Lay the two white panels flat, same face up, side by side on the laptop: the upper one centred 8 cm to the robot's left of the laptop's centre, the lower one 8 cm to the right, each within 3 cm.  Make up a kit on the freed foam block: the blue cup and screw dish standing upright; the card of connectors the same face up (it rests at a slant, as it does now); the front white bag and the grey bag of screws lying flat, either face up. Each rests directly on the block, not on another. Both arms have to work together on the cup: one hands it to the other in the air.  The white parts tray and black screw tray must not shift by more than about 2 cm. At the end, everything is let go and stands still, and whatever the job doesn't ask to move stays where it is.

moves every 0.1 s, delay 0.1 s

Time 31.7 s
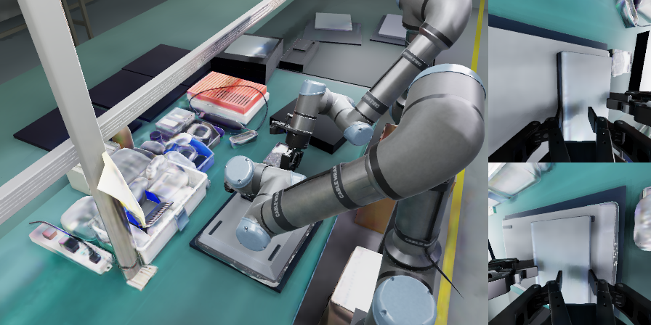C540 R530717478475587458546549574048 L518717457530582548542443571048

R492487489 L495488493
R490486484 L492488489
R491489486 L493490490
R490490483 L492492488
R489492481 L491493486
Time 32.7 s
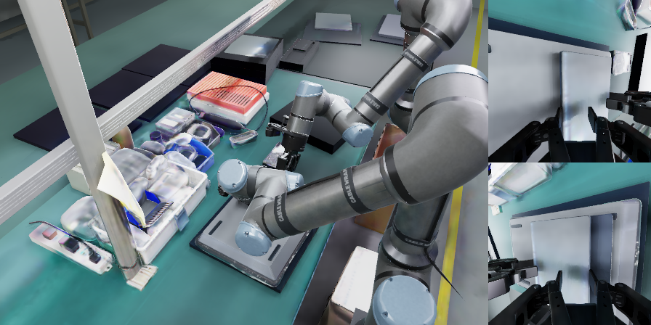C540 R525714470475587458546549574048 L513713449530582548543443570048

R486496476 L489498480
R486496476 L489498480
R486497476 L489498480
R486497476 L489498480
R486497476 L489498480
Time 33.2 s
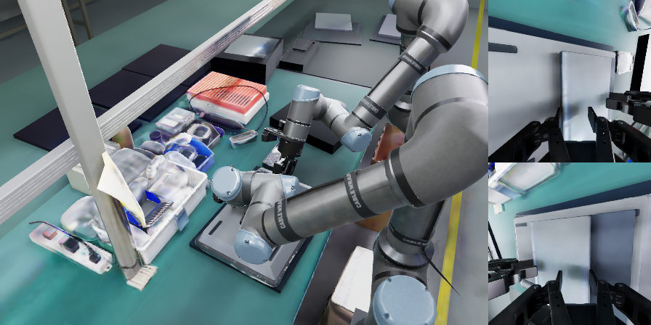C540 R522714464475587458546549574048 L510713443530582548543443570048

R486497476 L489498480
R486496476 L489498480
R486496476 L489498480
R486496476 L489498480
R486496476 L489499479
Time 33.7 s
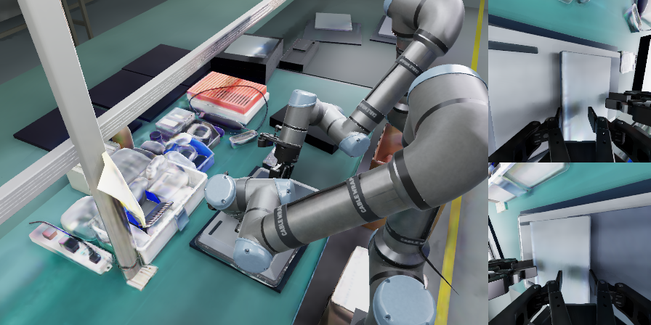C540 R519714457475587458546549574048 L507713436530582548543443570048

R486496476 L489499480
R486497476 L489498480
R486497476 L489498480
R486497476 L489498480
R486498476 L489499480
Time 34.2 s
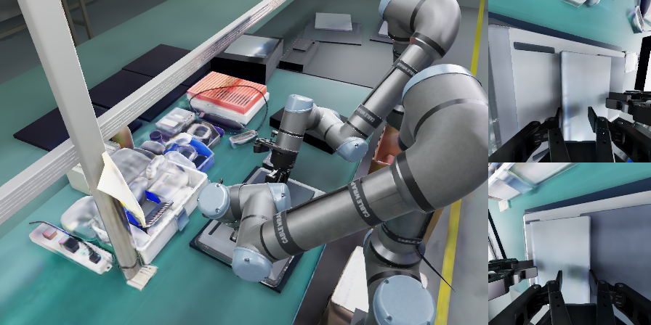C540 R516714451475587458546549574048 L504714430530582548543443570048

R486499476 L489501480
R488499479 L491501484
R489501481 L491503485
R490503483 L492505487
R491504486 L494507490
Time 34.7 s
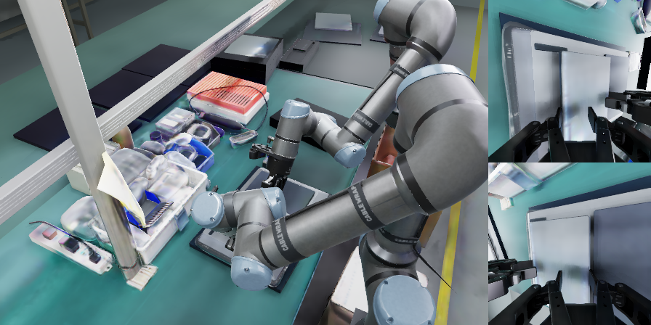C540 R513715445475587458546549574048 L501714424530582548543443570048

R492505488 L495508492
R494505491 L497508495
R496504494 L498508497
R497502495 L499505499
R497500496 L499503500
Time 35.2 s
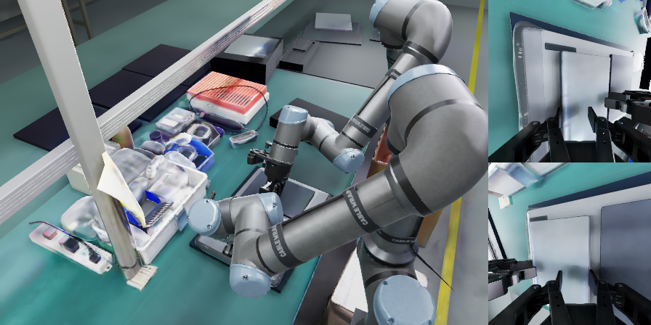C540 R511718443475587458546549574048 L499717421530582548543443570048

R498498499 L499501499
R500497501 L498500497
R501493503 L497496495
R503491506 L495493493
R504477508 L494480492501500500489
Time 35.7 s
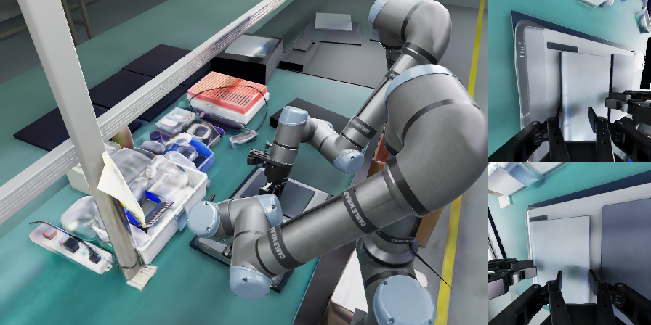C540 R511718442474587458546550574048 L499718421531582548542443570048

R504466510 L492466491500500501489
R504456509500500500507 L492457492500500501473
R504451508500500500507 L493451493500500501474
R502460506500500501507 L495460495500499501483
R501471504500500501507 L496471496500499501485
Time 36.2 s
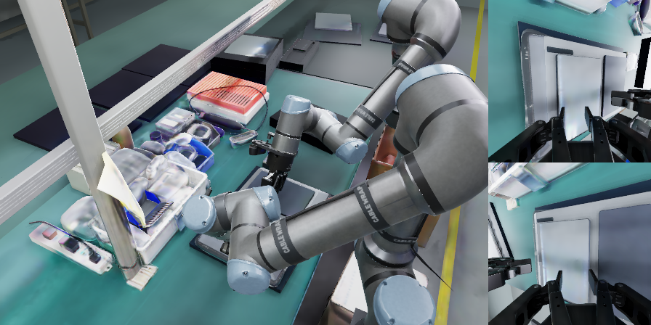C540 R513709445474587458546549574050 L498709419531582549542442570031

R500482503 L497482498
R499489502 L497490499
R498493501 L498494499
R498495501 L498496499
R498496501 L498497499
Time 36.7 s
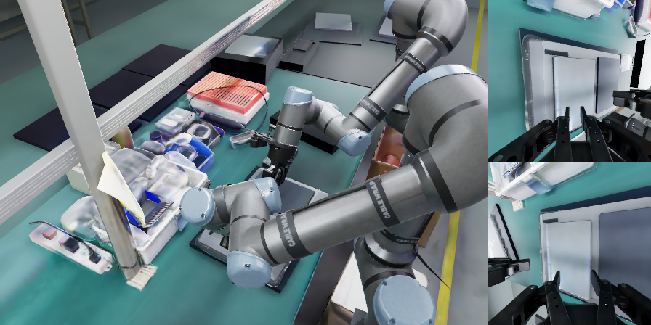C540 R513704445474587458545550574055 L497704418530582549542443570022

R499498501 L498499500
L499500500
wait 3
L500502499
L498505497500500503500
L496509494499499506500
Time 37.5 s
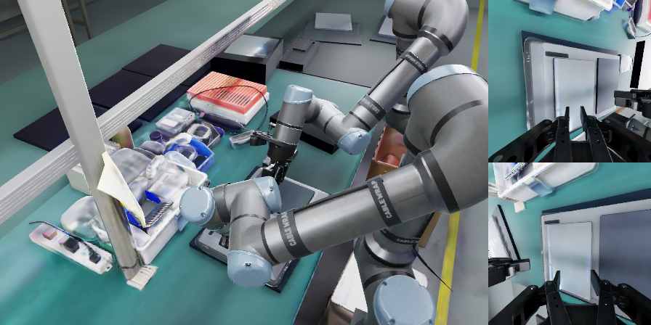C540 R513703446474587458545550574055 L497703418529582549542443570022

L493515489498498510500
L490518485497496515500
L487521480496495519500
L486523476495494522500
L485523472495493525500
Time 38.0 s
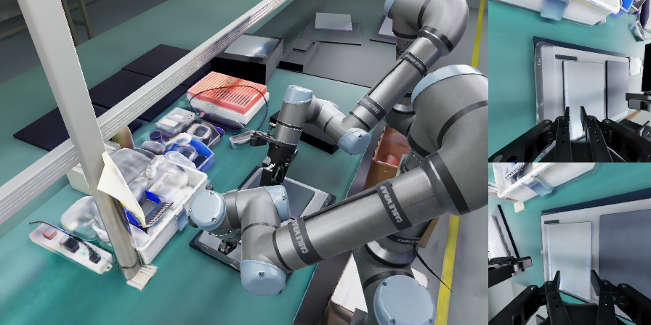C540 R513703446474587458545550574055 L494707414518586548547450573022

L485521470494492527500
L486518468493491529500
L488514467493490530500
L491510466492490530500
L494505467492490530500
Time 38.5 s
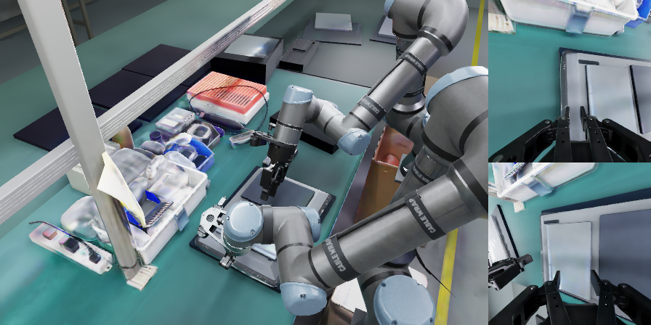C540 R513703446474587458545550574055 L490714405489590542552469580022

L497501468493490528500
L500497470493490526500
L503495473494491524500
L504493477494492521500
L505493482495493517500
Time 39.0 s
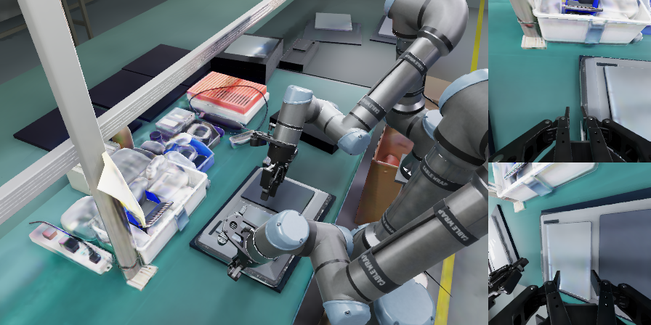C540 R513703446474587458545550574055 L489714396460586532549491586022

L504494487497495512500
L503496492498496508500
L502498495499498504500
L502499498
hold
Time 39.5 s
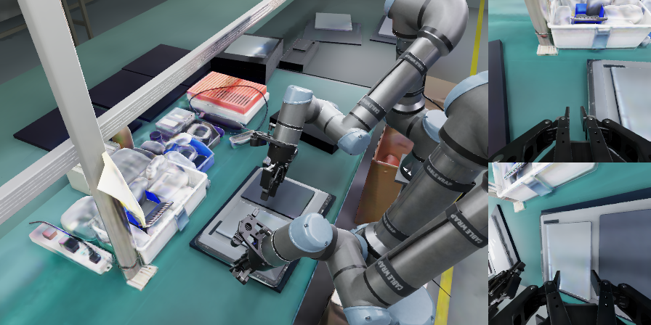C540 R513703446474587458545550574055 L490713392448581527545500589022

hold
hold
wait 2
R498500501
R493500504501497502500
R487502510503494505500
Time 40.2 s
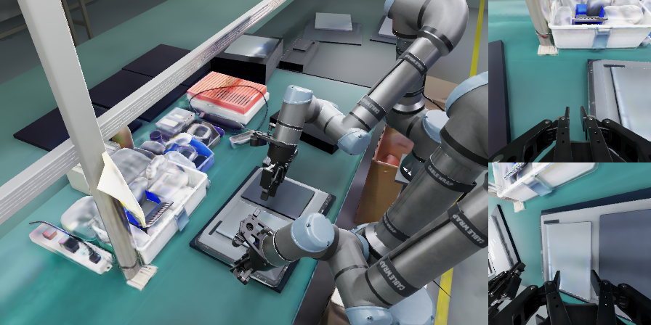C540 R513703445474587458545550574055 L490712392448581527545500589022

R478504518505491508500
R470506526508487512500
R462507534511483515500
R455509542513480518500
R451510549516478519500
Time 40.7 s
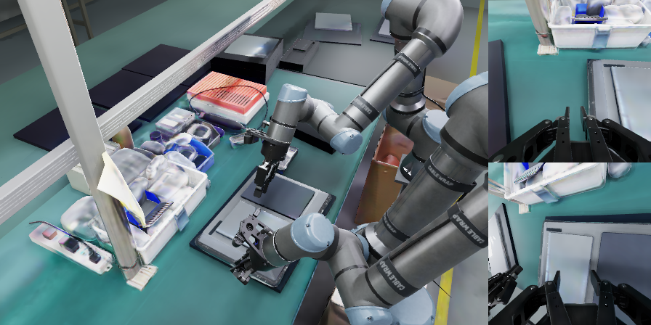C540 R506704451470586460532549581055 L490713392448581527545500589022

R448511555518476520500
R446512560519475521500
R446513564521474521500
R447514567522473520500
R450514568523474519500
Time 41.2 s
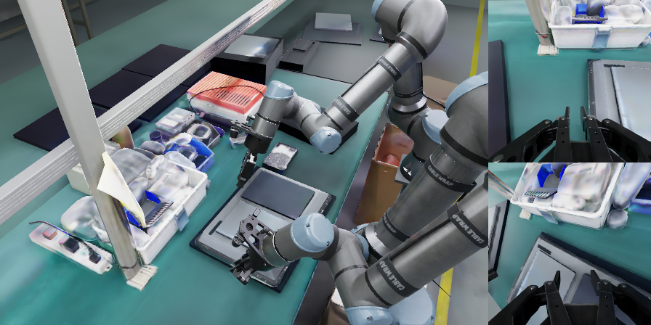C540 R490707467461586466501537593055 L490712392448581527545500589022

R454514567523475517500
R459514565522477515500
R464513560520479513500
R470512553518482511500
R476510544515485509500
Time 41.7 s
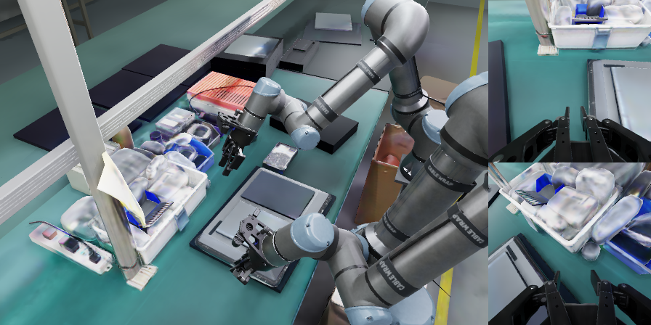C540 R477711486453585475472513595055 L490712392448581527545500589022

R483508533511490506500
R489505522507493504500
R494504514504496502500
R497503508
R499502504
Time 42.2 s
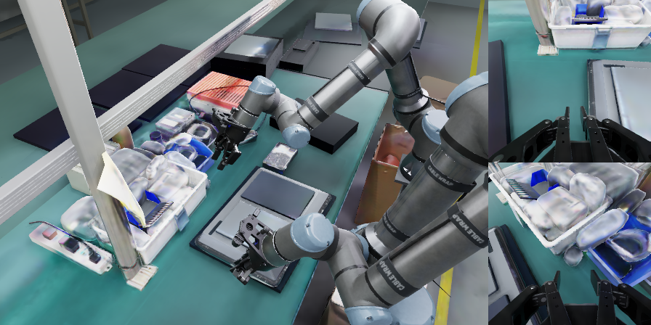C540 R472713495450584478461501592055 L490712392448581527545500589022

R500501502
R500501501
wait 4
R498502498
R496504497
R493507495
R490510492
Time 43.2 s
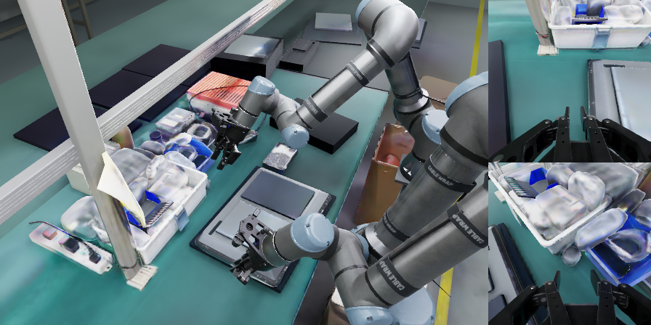C540 R471713495450584479461500592055 L490712392448581527545500589022

R488513491
R488514491
R488516492
R488517493
R488518494
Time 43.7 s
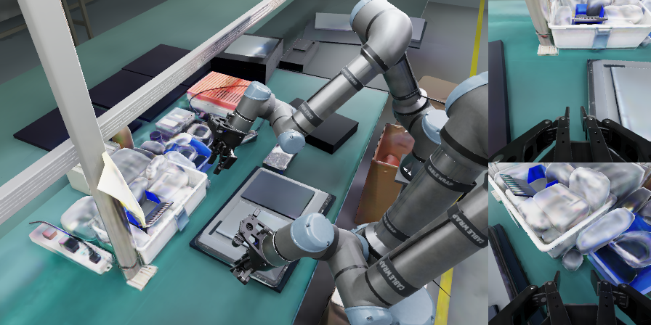C540 R468717493450584478461500592055 L490712392448581527545500589022

R488518494
R488519494
R489519494
R489519494
R489519494
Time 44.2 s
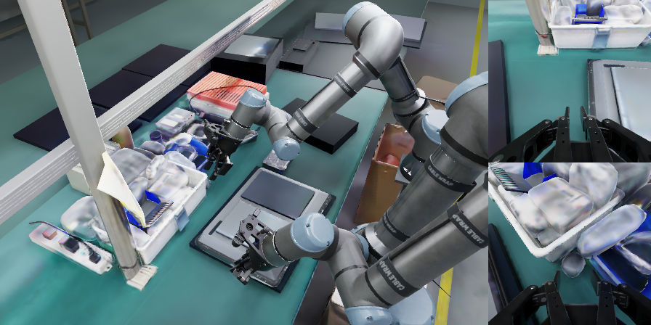C540 R464723492450584478461500592055 L490712392448581527545500589022

R489519495
R489519495
R489518495
R490516495
R492513495
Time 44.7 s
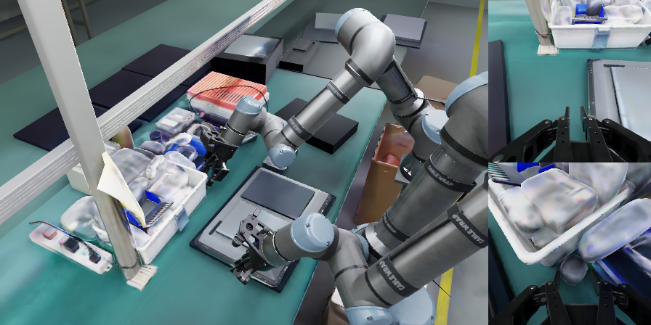C540 R461728490450584478461500592055 L490712392448581527545500589022

R493510496
R496507497
R497504498
R499502499500500500460
R499501499500500500460
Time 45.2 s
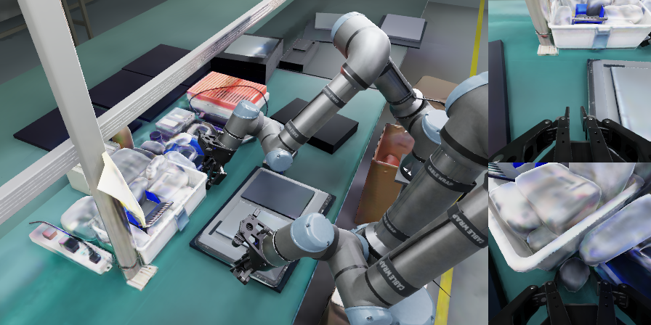C540 R459731490450584478461500592055 L490712392448581527545500589022

R500501499500500500460
hold
R500501499500500500460
R500501499500500500460
R500501499500500500460
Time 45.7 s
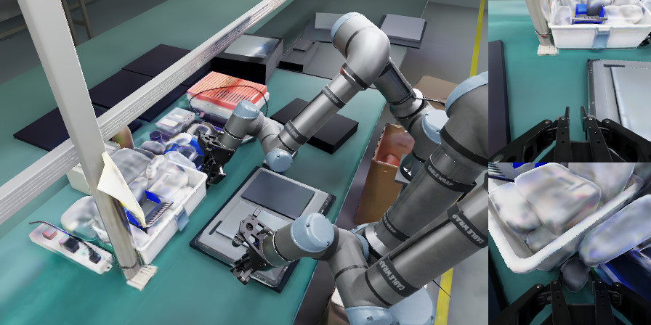C540 R459731490450584478461500592042 L490712392448581527545500589022

R501501499500500500460
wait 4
R505494501
R509487503
R516477505
R521466507
R530457507
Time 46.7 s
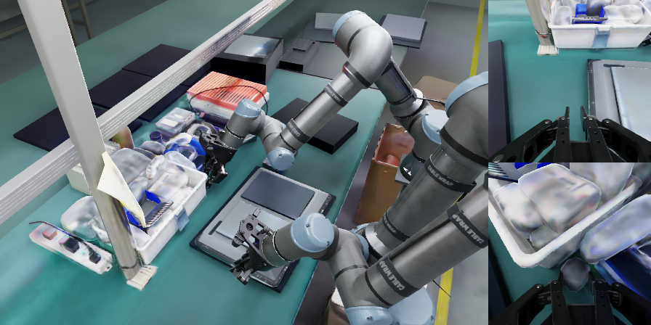C540 R461729490450584479461500592042 L490712392448581527545500589022

R538451508
R548446506
R554443505
R559442503
R562441502
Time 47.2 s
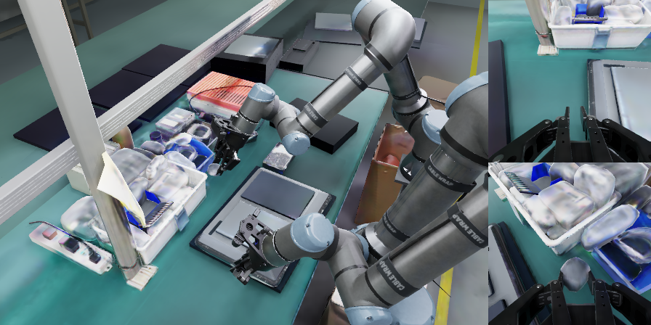C540 R473715492450584478461500592042 L490712392448581527545500589022

R558446502
R553450502
R538464501
R525476501
R513486501
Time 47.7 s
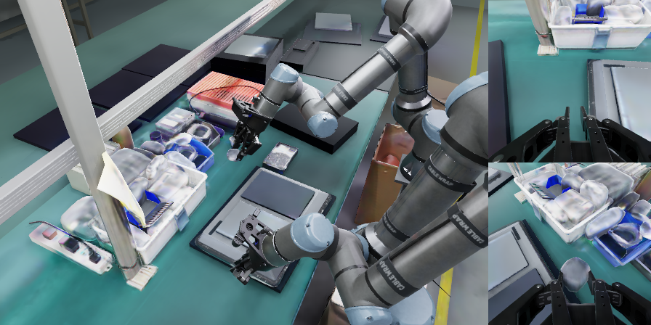C540 R489700492450584478461500592042 L490712392448581527545500589022

R506492501
R503495500
R501497500
hold
hold
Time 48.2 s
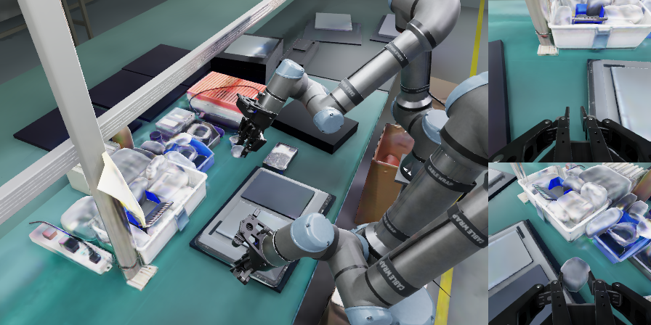C540 R492698492450584478461500592042 L490712392448581527545500589022

hold
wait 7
R502502514500503500490
R508507552500513499490
R521515606500527499490
R521515599500525499490
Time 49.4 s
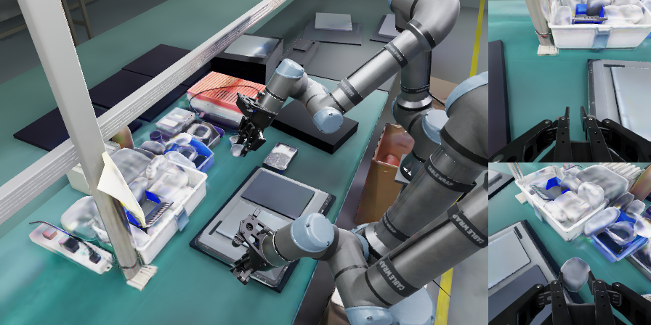C540 R492698496449584480464500593042 L490712392448581527545500589022

R540520643500538499490
R535515612500530499490
R560520650500541499490
R551515616500532499490
R580520647500543500490
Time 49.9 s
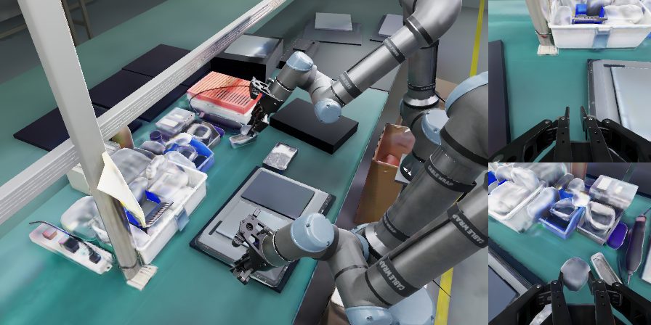C540 R501704534447585498497500600042 L490712392448581527545500589022

R565515612501534500490
R593518633501542500490
R574513599501533500490
R595515609501538501490
R574511579500529501490
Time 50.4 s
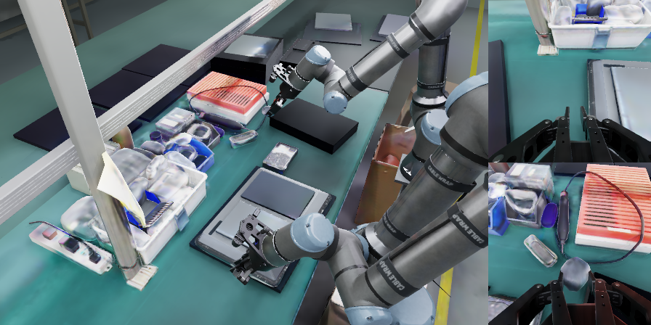C540 R522709571450585519536500593042 L490712392448581527545500589022

R582511579500530501490
R572509564500525501490
R554506546500519501490
R536503529500512500490
R521501515500507500490
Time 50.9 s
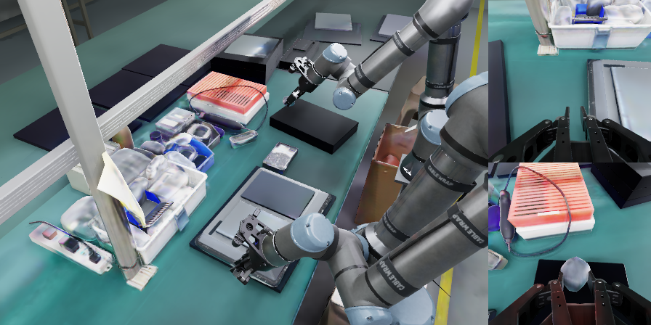C540 R544712594457584533560500580042 L490712392448581527545500589022

R511500507500503500490
R506500503
R503500502
R502500501
hold
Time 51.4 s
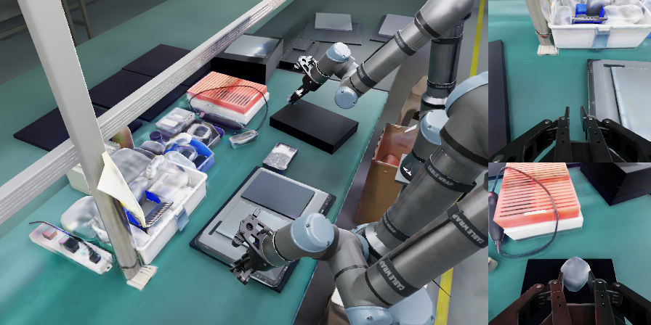C540 R548712596458584534564500577042 L490712392448581527545500589022

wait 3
R499503499
R499505499
R499510499
R499514498
R498516498
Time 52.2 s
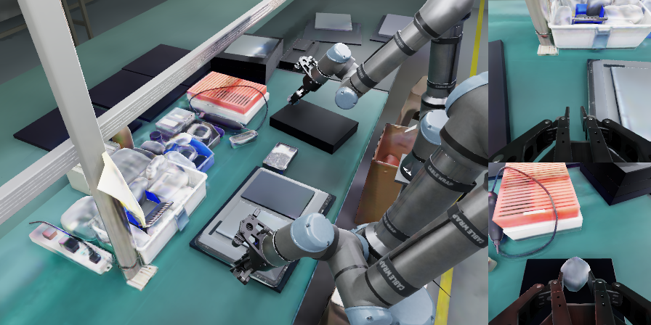C540 R548713597458584535564500577042 L490712392448581527545500589022

R498518498500501500490
R498517498
R499516499
R499513499
R500510499
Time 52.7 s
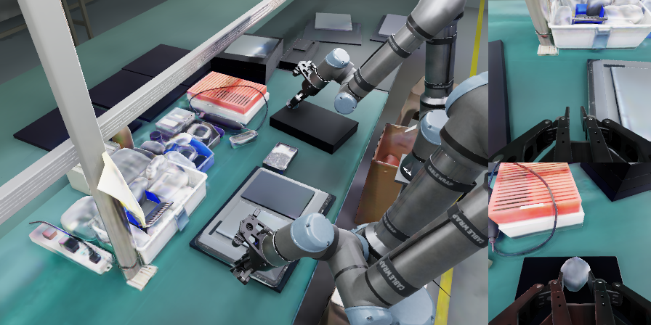C540 R547718596458584535564500577042 L490712392448581527545500589022

R500507499
R500505499
R500502499500500500514
R500501500500500500514
R500498500500500500514
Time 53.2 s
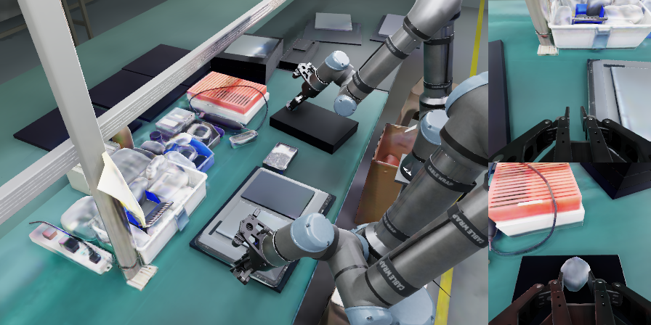C540 R547719596458584535564500577042 L490712392448581527545500589022

R500496500500500500514
R500486500500500499514
R500476500
R503462496
R507452493
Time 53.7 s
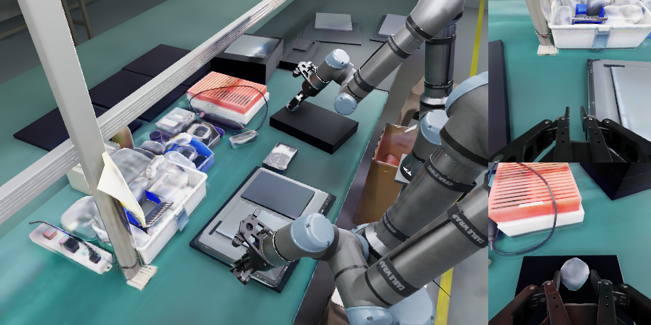C540 R548717596459584535564500577056 L490712392448581527545500589022

R515446486
R521444481
R524448479
R525454479
R519468484
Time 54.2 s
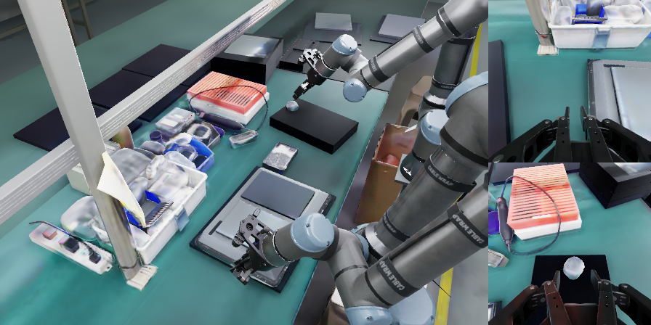C540 R552702592459584535564500577056 L490712392448581527545500589022

R513479490
R507489494
R504494497
R502497499
R501498499
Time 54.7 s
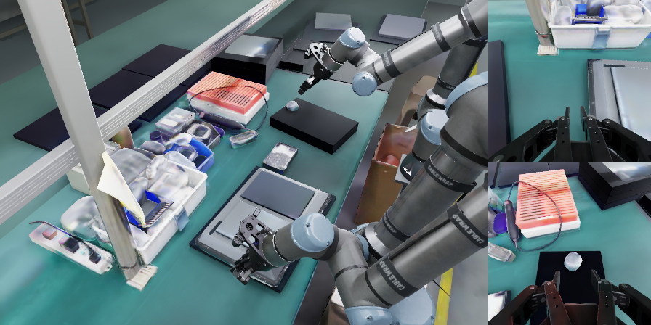C540 R556696589459584535564500577056 L490712392448581527545500589022

hold
hold
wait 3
R497501499500499500500
R489503496500494499500
R477506491500487497500
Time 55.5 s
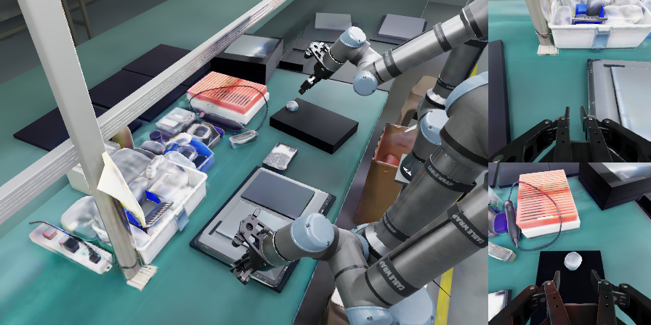C540 R556695588459584535564500577056 L490712392448581527545500589022

R463510485499479494500
R449514478499471492500
R437518471498463491500
R428522464498457491500
R422525459498452492500
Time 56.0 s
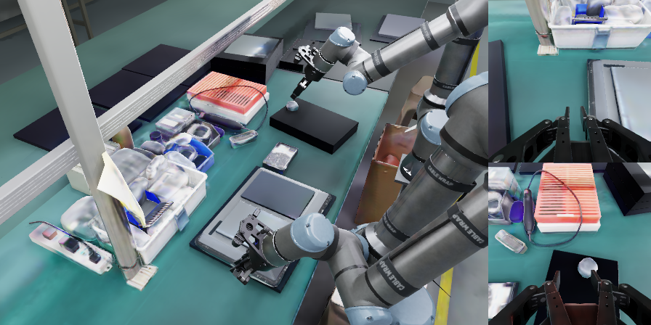C540 R544698583457587524545497589056 L490712392448581527545500589022

R419527455498449493500
R419529453498447495500
R422530452497448497500
R427529453497450499500
R435528455497454501500
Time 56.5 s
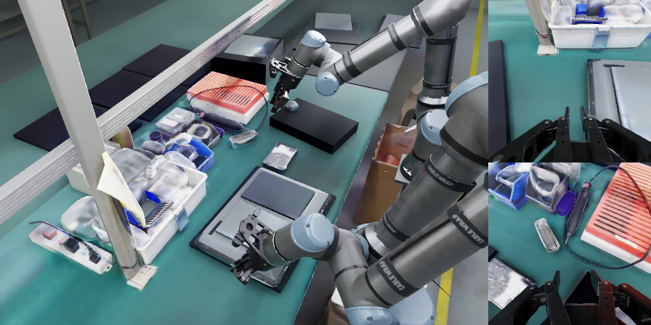C540 R521706570457590500494498600056 L490712392448581527545500589022

R444525460497459502500
R454521466497467503500
R467515475498475502500
R478510484499484502500
R488506490499491501500
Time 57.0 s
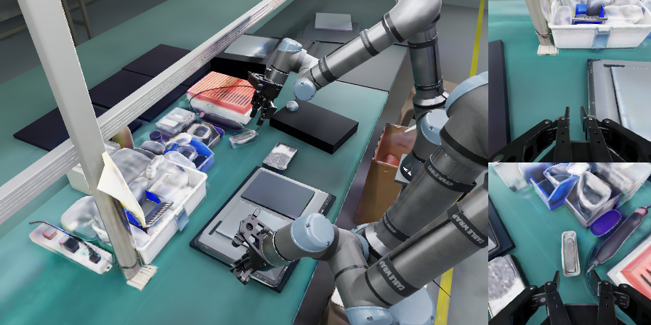C540 R505713559460590480456500590056 L490712392448581527545500589022

R493503495499495501500
R497502497
R498501499
hold
hold
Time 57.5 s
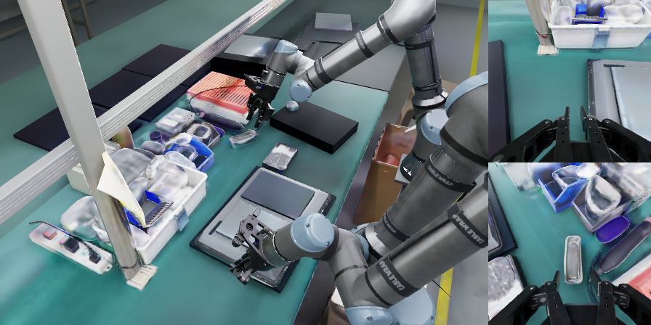C540 R503714557461589477450500587056 L490712392448581527545500589022

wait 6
R499503499
R497506497
R495510496
R493514494501501500500
R492517493
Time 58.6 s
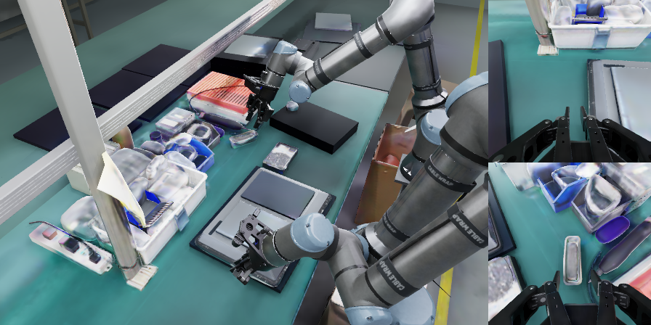C540 R502715557460589477450500587056 L490712392448581527545500589022

R491519493
R491520493
R491521493
R491521493
R491521494
